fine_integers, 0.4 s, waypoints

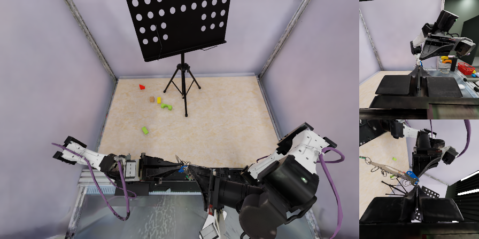R -37 -2 421, 25 87 -42, -9 45 89, 2. L -20 38 400, 4 -88 47, -100 -7 -5, 2. Camera -111 19 860, 48 3 -87, 0 -100 -4
-3701,-210,42118,759,24420,15193,164,-2027,3808,40014,8457,-8576,14918,203

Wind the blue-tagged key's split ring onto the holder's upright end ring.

-3022,13,41179,1185,22961,14483,0,-1329,3549,39207,9283,-8387,15869,0
